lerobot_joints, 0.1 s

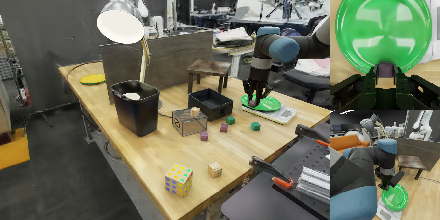R joints -218 -57 110 -143 -90 57, 530 -241 63, 0 0 -100, -100 8 0, 24. Camera 136 555 466, 69 -53 -48, -62 -79 -2
{"j1.pos": -217.8, "j2.pos": -57.2, "j3.pos": 110.1, "j4.pos": -142.9, "j5.pos": -89.8, "j6.pos": 56.6, "grip.pos": 28}

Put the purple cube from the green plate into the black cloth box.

{"j1.pos": -217.5, "j2.pos": -60.0, "j3.pos": 109.4, "j4.pos": -139.4, "j5.pos": -89.8, "j6.pos": 56.9, "grip.pos": 0}
